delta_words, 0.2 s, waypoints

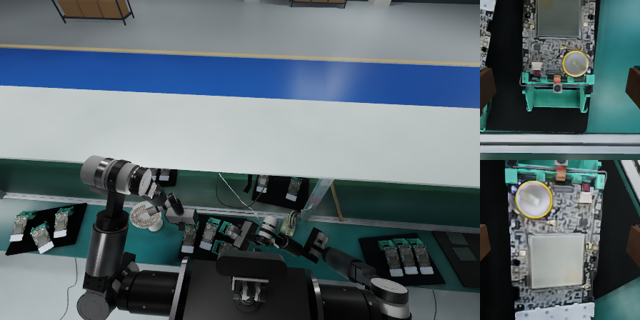R -14 1113 392, -40 82 42, 47 -21 86, 74. L -273 1069 408, 1 100 -3, -100 2 8, 74. Camera 1195, 1 78 63, 100 -1 0

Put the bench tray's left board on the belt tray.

R right 1 down 1 tipaway 0 L right 0
